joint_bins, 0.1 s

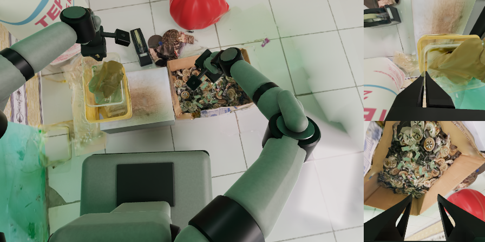R joints -62 42 -79 -70 -28 -14 -48, 494 -255 183, 15 -4 -99, 73 68 9, 55. L joints -80 17 -83 -61 10 41 -78, 509 128 300, -18 12 -98, -98 -12 16, 2. Camera 154 -117 985, 18 -3 -98, -5 -100 2

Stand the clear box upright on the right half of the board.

128 128 128 128 128 128 128 158 134 115 140 131 117 139 122 0
